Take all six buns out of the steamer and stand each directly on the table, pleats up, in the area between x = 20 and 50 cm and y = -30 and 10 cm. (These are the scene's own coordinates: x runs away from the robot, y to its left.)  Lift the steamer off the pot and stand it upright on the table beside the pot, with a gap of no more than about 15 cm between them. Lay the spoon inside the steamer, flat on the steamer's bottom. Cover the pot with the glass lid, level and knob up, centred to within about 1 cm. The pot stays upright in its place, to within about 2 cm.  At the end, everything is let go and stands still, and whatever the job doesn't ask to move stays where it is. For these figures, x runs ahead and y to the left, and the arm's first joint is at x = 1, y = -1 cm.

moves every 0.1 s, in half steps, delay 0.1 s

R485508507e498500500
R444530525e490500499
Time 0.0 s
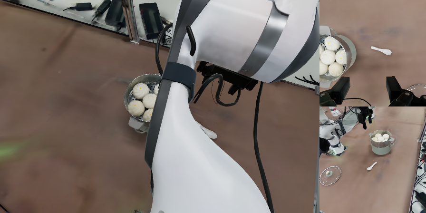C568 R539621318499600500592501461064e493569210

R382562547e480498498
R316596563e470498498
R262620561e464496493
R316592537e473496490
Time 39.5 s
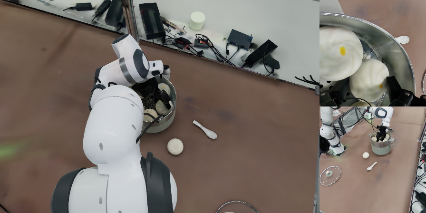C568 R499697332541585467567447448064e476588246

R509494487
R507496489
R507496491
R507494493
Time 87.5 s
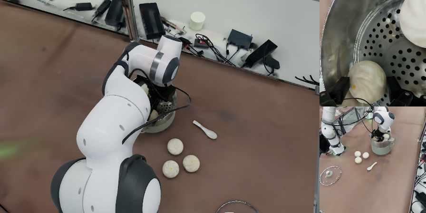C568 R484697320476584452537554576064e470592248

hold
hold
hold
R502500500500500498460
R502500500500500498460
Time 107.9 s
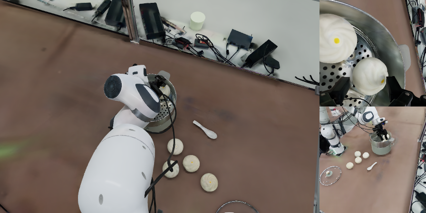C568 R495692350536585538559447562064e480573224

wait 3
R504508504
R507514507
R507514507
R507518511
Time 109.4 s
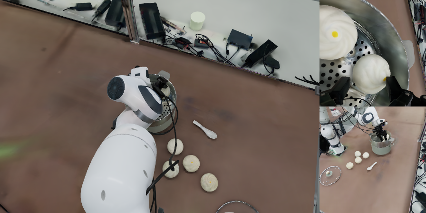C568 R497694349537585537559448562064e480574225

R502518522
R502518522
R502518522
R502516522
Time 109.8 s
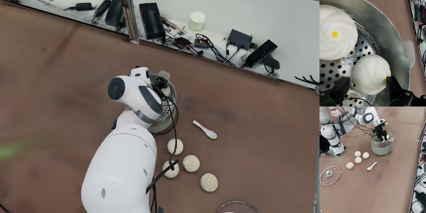C568 R497695350536585537559448562064e480574226

R502512520
R503508514
R501506508
hold
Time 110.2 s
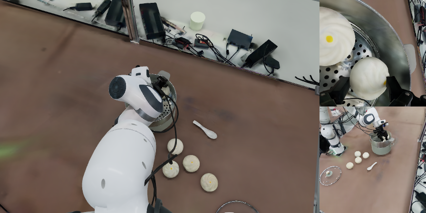C568 R497697352537585538559447562064e479575228

hold
R498498496
R498498496
R498498496
R498498496
R498498496500500500460
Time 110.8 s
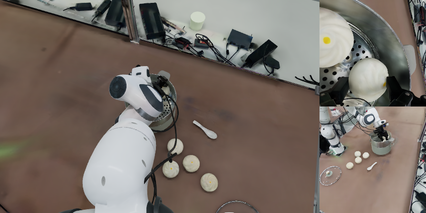C568 R497697353537585538559447561064e479576229

R498498496500500500460
R498498496500500500460
R498500494498502500460
R498500494498502500460
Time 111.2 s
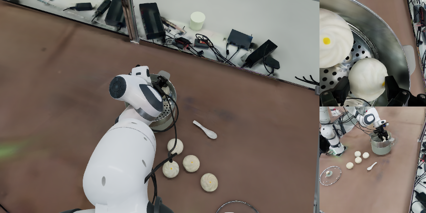C568 R497697353537585538559447561059e479576229

R498500494498500500460
R500500494
R500500494
R500500494
R500500494
R500500494
R500500494
R500500494
R500500494
R500500496
R500500496
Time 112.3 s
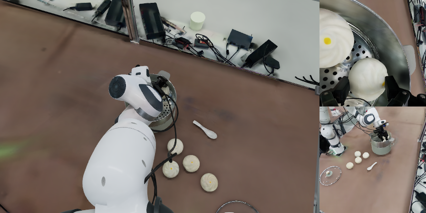C568 R497697353537585538559447561059e479576229

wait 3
R498496496
R498492496
R497490494
R495486494
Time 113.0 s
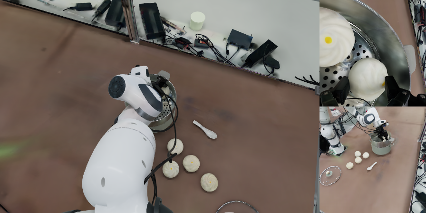C568 R497696352537585537558447562059e479576229

R495484494
R492480495
R490472495
R486464495
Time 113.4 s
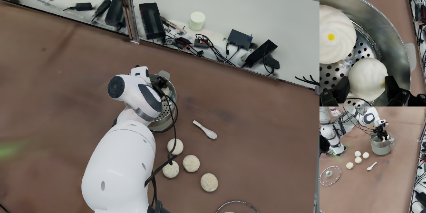C568 R497696351538585536558448562059e479575227

R483446493
R477432490
R469406481
R462386475
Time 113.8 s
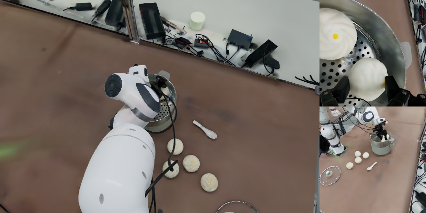C568 R496691349538585536558448563059e480573223

R461364461504506504490
R462352449503512506490
R492364427501524510490
R521382409499534512490
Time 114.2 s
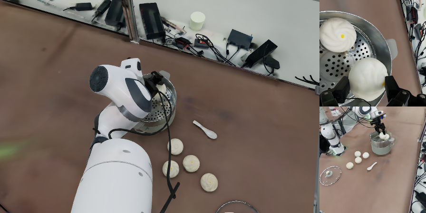C568 R492674343539586534561449560059e483569212

R547422412499538512490
R559454421501538510490
R564478431503536510490
R548492458503528508490
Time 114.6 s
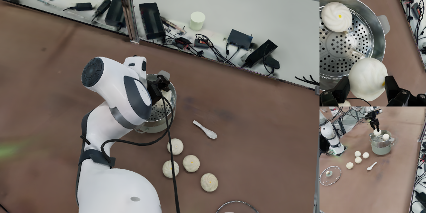C568 R498662329541588524572452551059e488567199

R551500462503528508490
R555502460505532506490
R564504455505536506490
R551500466506528504490
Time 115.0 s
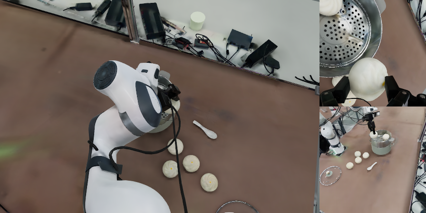C568 R507663320543589516579455542059e490566194

R555502466506528504490
R559506465506530502490
R568510457506534502490
R555506470508528503490
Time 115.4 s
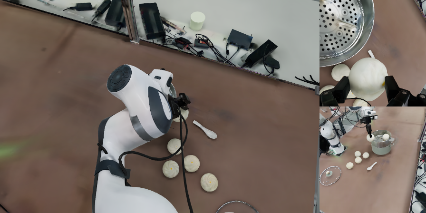C568 R515666312543590509584456532059e491567192

R559510471508528501490
R561512471508530499490
R571518464508534497490
R560512477508528497490
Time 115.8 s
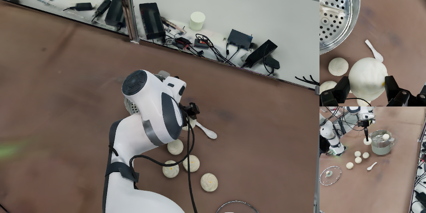C568 R523670305543590502588457521059e492567190

R564516477509528493490
R568520475509528491490
R579526472507532489490
R568520483507526491490
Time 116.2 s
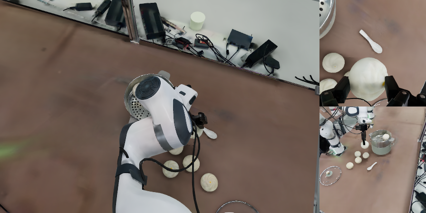C568 R530675298543590495590457509059e493567190

R569526486507526489490
R573532488507528487490
R582544485505532484490
R571538496505524486490
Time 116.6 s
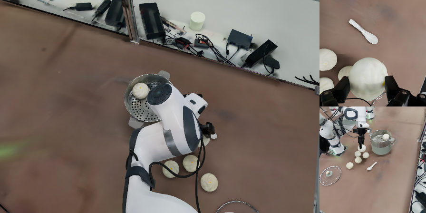C568 R537680290544589488590456497059e493567190

R570546500505524484490
R572552504507526485490
R576562500507530483490
R568550508507524485490
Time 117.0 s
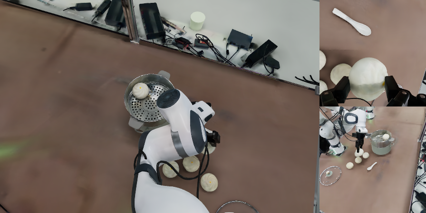C568 R543687284545587481587452486059e493567195

R567556510507524483490
R567562512508524481490
R572572508508528479490
R563560513507520483490
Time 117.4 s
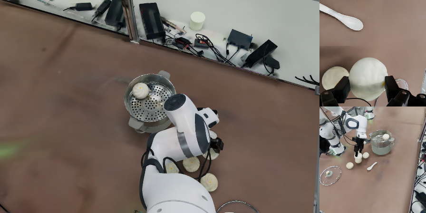C568 R549695280546585474582448475059e492567203

R559568515508520481490
R559572519508522479490
R558580521508526477490
R554562526506518480490
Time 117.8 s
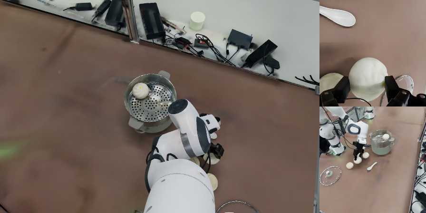C568 R553706276546583468576444466058e492570213

R554562532506516480490
R551560536506516480490
R549556538508516481490
R549552534507512485490
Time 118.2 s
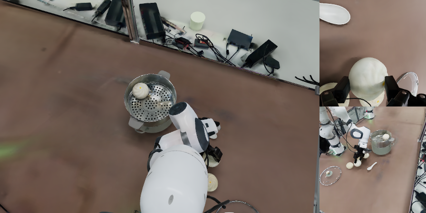C568 R555715274548580463569440460058e491573224

R547546534509506489490
R546538532509504491490
R544530530511502493490
R542522531511502493490
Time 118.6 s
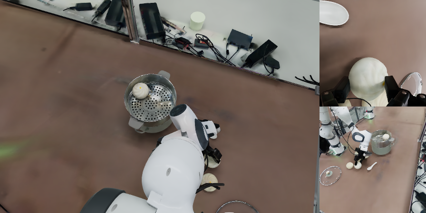C568 R557722274549578461566438459058e491577231

R542518531511502493490
R540518531509500491490
R539516533509500491490
R537516533509500491490
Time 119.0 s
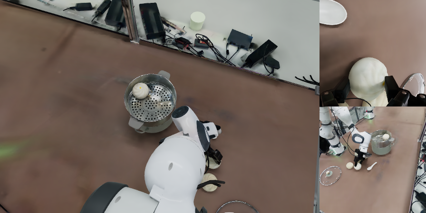C568 R558725273548578461566438458058e491578233

R539514533509500491490
R537510535509500491514
R537506535509500491506
R537504537509498491506
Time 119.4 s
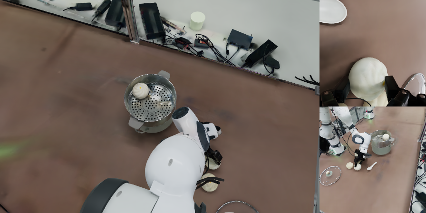C568 R559726272548578460566438458059e491579234

R535504537511498491500
R535504537511498493500
R534502531507498493500
R524502520502498494500
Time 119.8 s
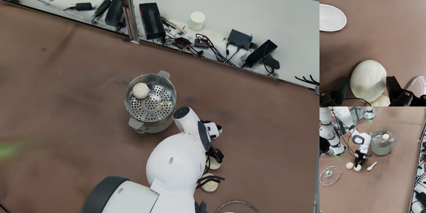C568 R561727275549579463565438456064e491579235

R513500511
R502500506
hold
R494498500
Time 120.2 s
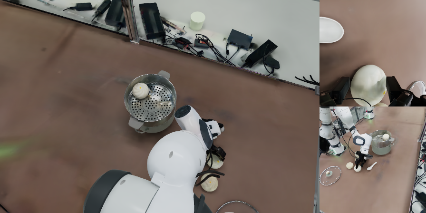C568 R564727277551578463564437456064e491581238

R494496498
R494496498
R494496498
R494496498
R494496498
R496496496
R496496496
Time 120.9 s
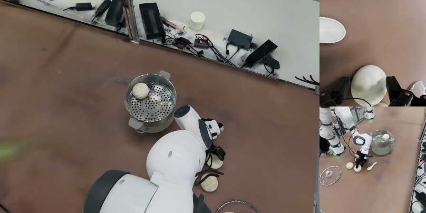C568 R564727278551578464564437456064e491581238

R498496494
R498496494
R498496494
R496496496
R496496496
R496496496
R496498498
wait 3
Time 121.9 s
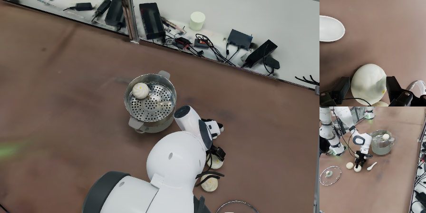C568 R563727277551578464564437456064e491580237

R489474507
R477446516
R455414532508502505500
R436390549513504511500
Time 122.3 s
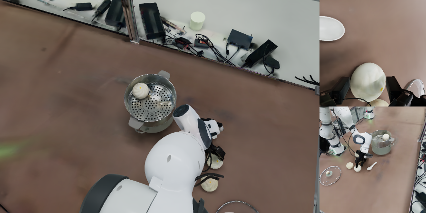C568 R562724278552577464564437456064e491579234

R417384559524506524500
R407388561531508535500
R401398562537508541500
R399404560539508543500
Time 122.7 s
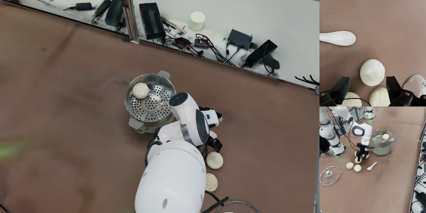C568 R552707287544585472567448447064e490572220

R397408560537506543500
R394410564537506543500
R392410567537506543500
R394410572537506543500
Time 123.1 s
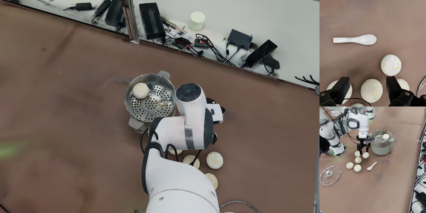C568 R539693296525596489572473436064e493568204

R396410574537506543500
R397408576537506543500
R401404580537508543500
R405402587537508543500
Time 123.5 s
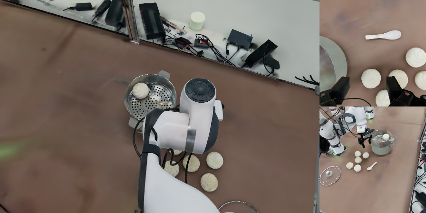C568 R523681305504600505572500430064e495567193

R406400591539508543500
R410400595539508543500
R412400595539508543500
R412400595537508543500
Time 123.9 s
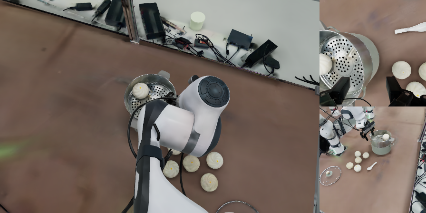C568 R508668315483596522565528429064e496567187

R440424573528506530500
R470450552519504518500
R493472536511502507500
R502482530508502505500
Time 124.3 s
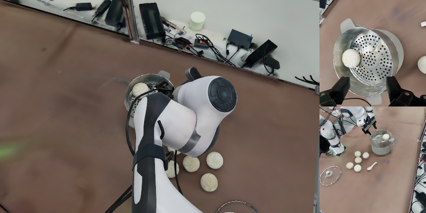C568 R499659321471590533558544431064e498568185

R504484530508500503500
R502484530508500503500
R504488526506500500500
R504494520
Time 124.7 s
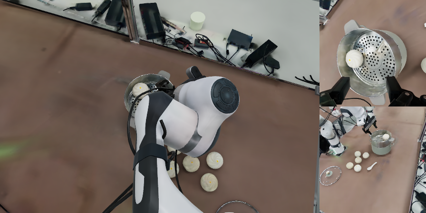C568 R499657323469588535557547432064e498568184

R503500514
R503506510
R503508508
R503508506
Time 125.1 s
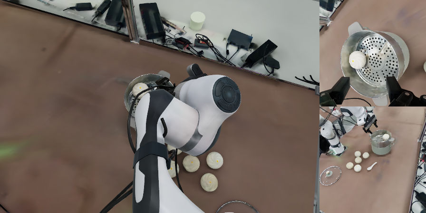C568 R499656325469588537557548433064e498568185

R502506504
hold
hold
hold
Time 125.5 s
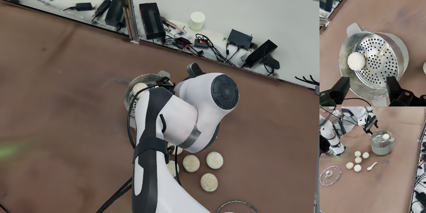C568 R499657326470588536557547432064e497567187

R498496496
R498498496
R498498496
R498498496
R498498496
R498498496
R498498496
R498498496
R498498496
R483518511502504502500
R466538527502506502500
R457552535502508500500
R450570544500508500500
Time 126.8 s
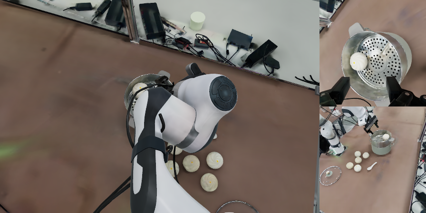C568 R497658327469587538555549432064e497567188

R450580550498510498500
R454580552498510498500
R455582555498510496500
R455582557498510498500
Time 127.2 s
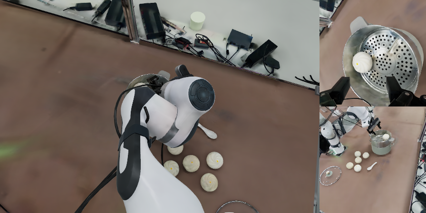C568 R488666333469586540551551431064e494567195

R459578555500510498500
R459578557500510496500
R461574557500508496500
R463568557500508496500
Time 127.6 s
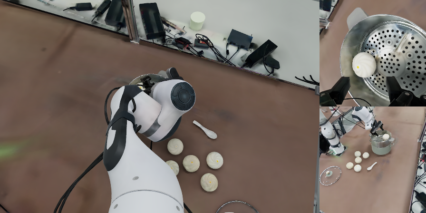C568 R481677339470586542547551428064e489568205

R474554548500504496500
R482550545
R489542539
R491538535
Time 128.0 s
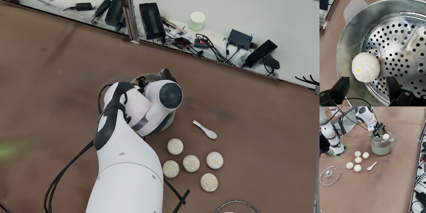C568 R476684344471586543545551427064e483569213

R491536531
R492532529
R492530525
R494528526
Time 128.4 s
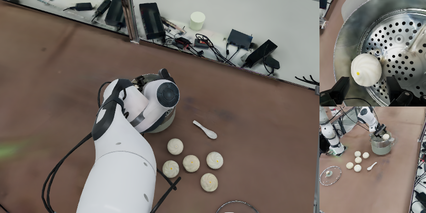C568 R474688346471586543545551427064e481571218

R494526524
R494526524
R496522522
R498518520
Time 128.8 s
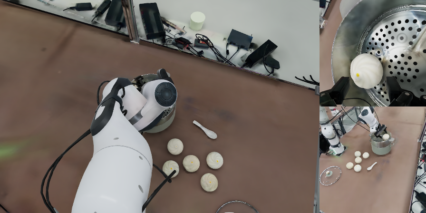C568 R473690348471586543545551427064e479572220

R501516518
R503512516
R503512514
R503510512
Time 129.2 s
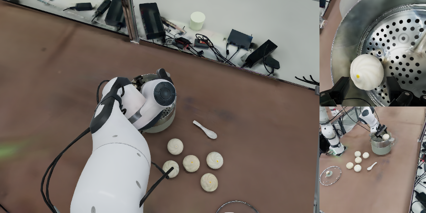C568 R473691349472586543546551427064e479572221

R501508510
R500506506
hold
hold
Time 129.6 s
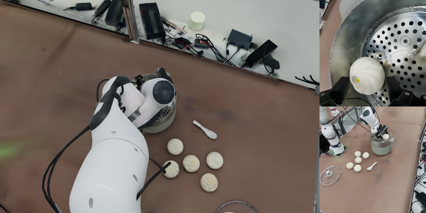C568 R473693350473586543546551427064e478573223

R500496498
R500496496
R500496496
R500496496
R500496496
R500496496
R500496496
R500496496
R500496496
R500496496
R500496496
R500496496
R500496496
R500498496
R500500494
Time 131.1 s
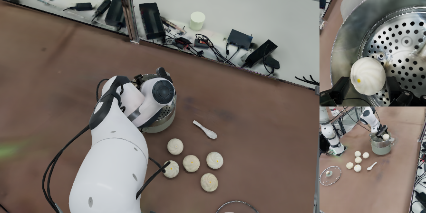C568 R473692351473586543546551427064e478573223

R500502494
R500502494
R500502494
hold
hold
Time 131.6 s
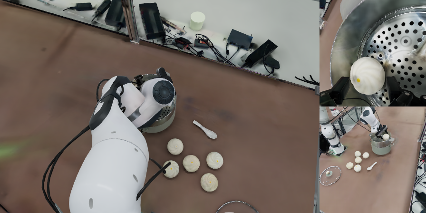C568 R473692350473586543546551427064e478573223

hold
R498506504
R495514510
R495514510
R495520512
